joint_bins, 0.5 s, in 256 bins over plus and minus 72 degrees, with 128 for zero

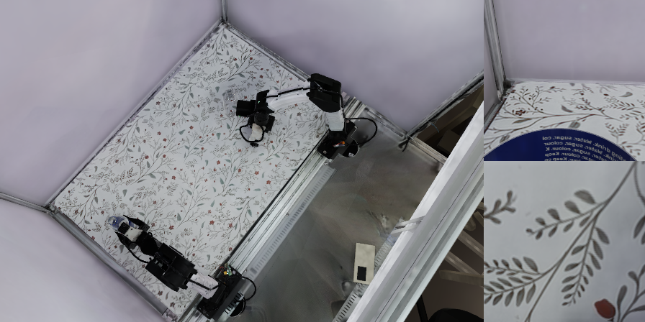R joints 31 109 69 -51 0 -80, 281 -230 18, -1 -1 -100, 93 35 -1, 35. L joints 4 114 27 83 0 0, 440 433 110, 100 8 -5, 8 -100 0, 59. Camera -31 298 1497, 18 -23 -95, -79 -62 0

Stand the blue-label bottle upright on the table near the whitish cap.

128 125 134 112 128 128 155 128 110 117 112 129 128 255
